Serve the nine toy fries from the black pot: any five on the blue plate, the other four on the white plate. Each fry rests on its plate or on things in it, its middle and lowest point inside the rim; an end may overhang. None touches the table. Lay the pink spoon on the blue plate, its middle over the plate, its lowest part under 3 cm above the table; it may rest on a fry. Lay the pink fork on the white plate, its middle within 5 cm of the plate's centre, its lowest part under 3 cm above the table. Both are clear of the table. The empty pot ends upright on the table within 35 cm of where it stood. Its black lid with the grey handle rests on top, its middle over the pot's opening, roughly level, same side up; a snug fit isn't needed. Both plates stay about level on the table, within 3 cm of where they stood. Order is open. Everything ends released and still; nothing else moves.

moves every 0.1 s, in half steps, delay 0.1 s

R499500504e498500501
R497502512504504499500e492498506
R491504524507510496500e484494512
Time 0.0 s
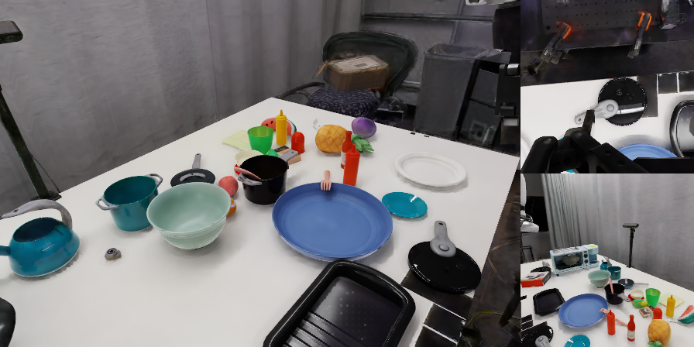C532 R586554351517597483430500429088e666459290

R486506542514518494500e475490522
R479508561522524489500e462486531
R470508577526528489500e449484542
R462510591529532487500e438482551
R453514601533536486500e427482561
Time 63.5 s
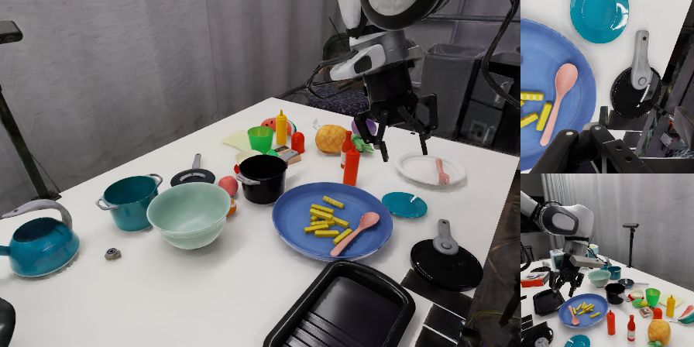C532 R564579385532592477585462465065e623462330

R526508474484498491500e490506507
R530516475484498491500
R530518475484498491500
R530520475484498491500
R530520475484498491500
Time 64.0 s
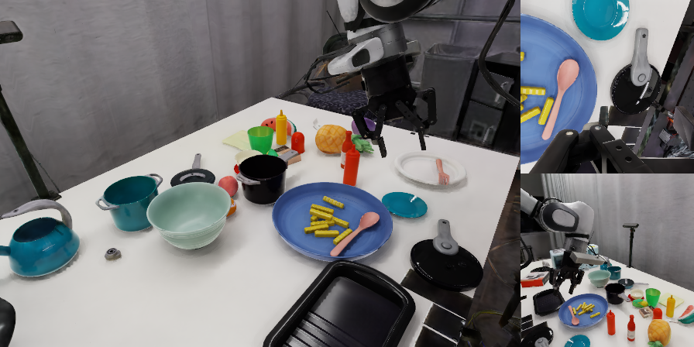C532 R563577384532592476585461465065e623462329

R524520482487500494500
R516518488491500495500
R510514493495500496500
R505508497
hold
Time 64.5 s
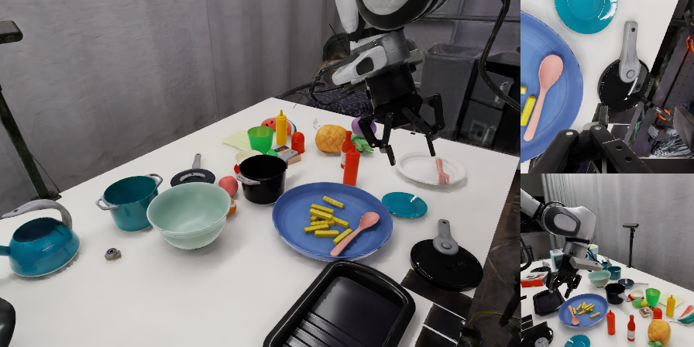C532 R567580382535589471584456469065e622463330

hold
R499496502
R499496502
R499496502
R499496502
R498496501
R498496499
R498496499
R498496499
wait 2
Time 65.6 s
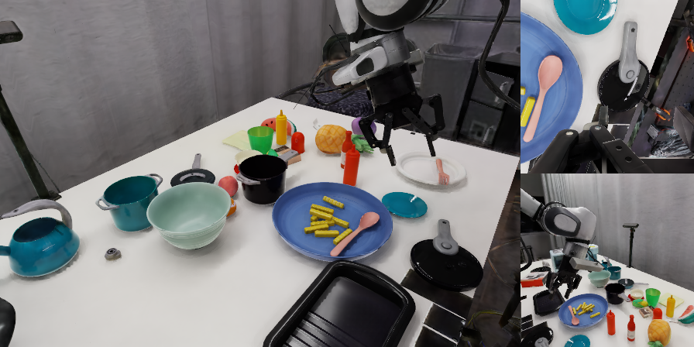C532 R567579382535589471584456468065e622463330

hold
hold
hold
R516524488506500508500
R530546473514500516500
R533552470515500519500
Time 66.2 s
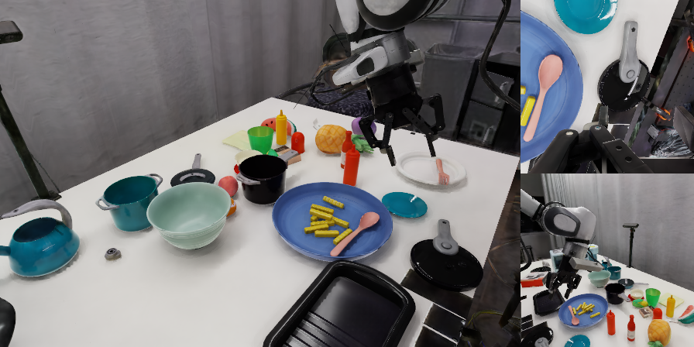C532 R567580382534590472585457468065e623462330

R545560459518502524500
R550564456522502527500
R544554460520502526500
R550556456522500527500
R550560454523500529500
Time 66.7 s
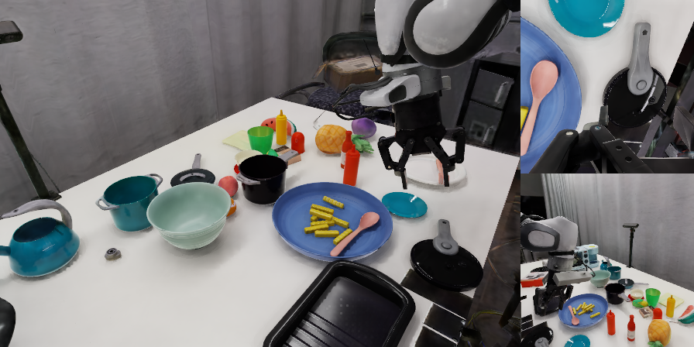C532 R574592376523595481589471464065e630459323

R544552460522500527500
R544558460522500527500
R541562464523500529500
R535554470520500524500
R530558475515500519500
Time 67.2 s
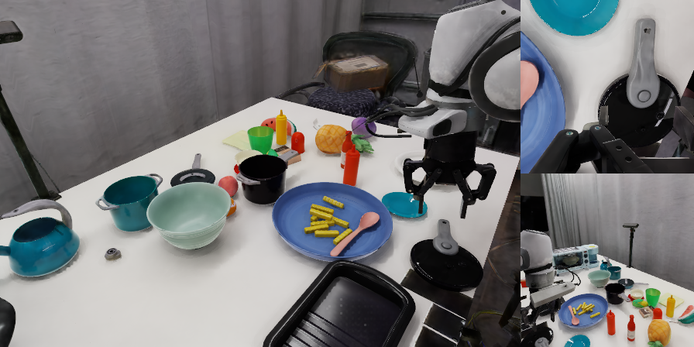C532 R580604370508599493591490460065e636456318

R521556483511498513500
R513554491509498511500
R508554494506498508500
R502540499505498505500
R500528500
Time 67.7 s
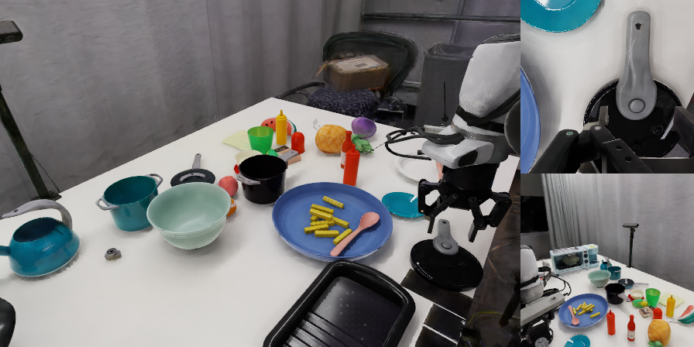C532 R584613367502600499592498460065e635457319

R497516503
R497510503
R497506503
R497506503
R499514502
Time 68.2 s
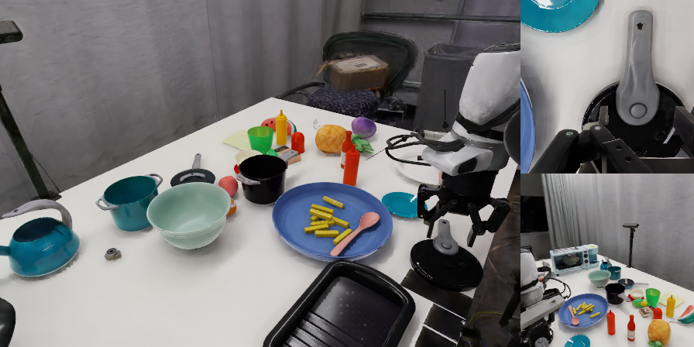C532 R584615367501600499592499460065e632458321

R500522500
R502520499
R502520499
R500518500
R500516500
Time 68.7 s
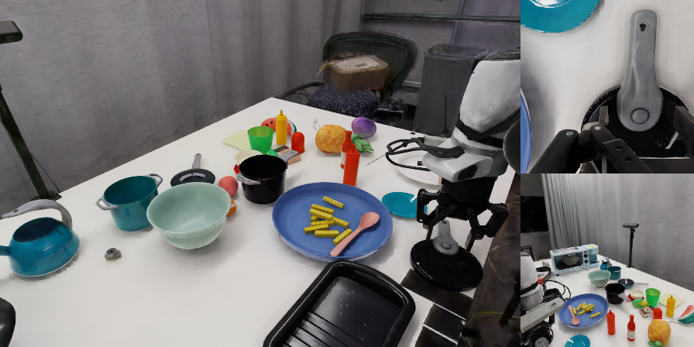C532 R584618367500600500592500461065e630459323

R498516501
R498514501
R498514501
R497512503
R497510503
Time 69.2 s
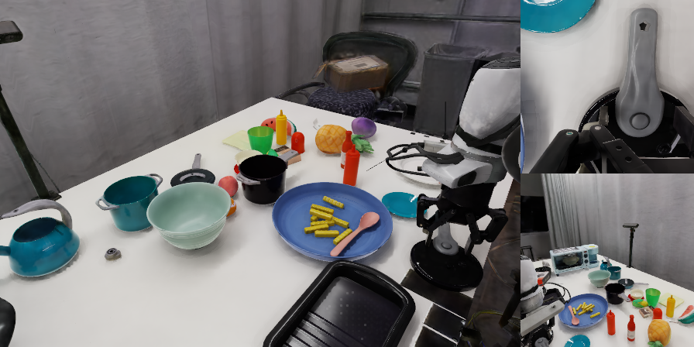C532 R585620366500600500592500461065e628460325

R497508503
R498508501
R498508501
R498506501
R498506501
R498506499
R498506499
R498506499
R500498500498500499460
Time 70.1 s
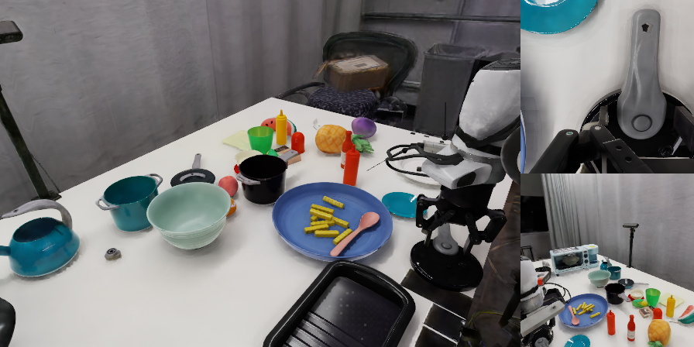C532 R584621367500600500592501461065e628460326

R500490500498500499460
R501490498499500498460
R504496495497500497460
R509500490497500495460
R509500490497500495460
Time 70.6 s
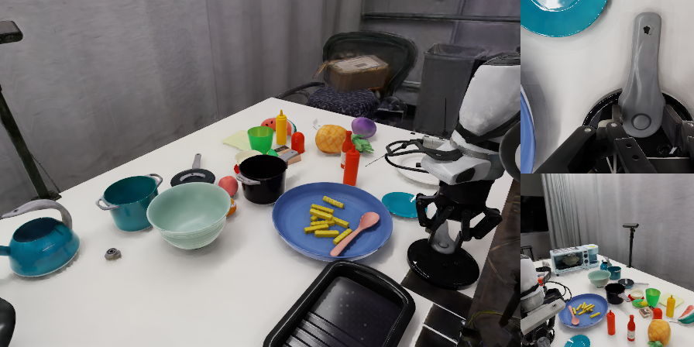C532 R583619368498600501592502461042e629459325

R507454491497502495460
R504410493497502495490
R485382510499506498490
R463364527502508501490
R445384541502510501490
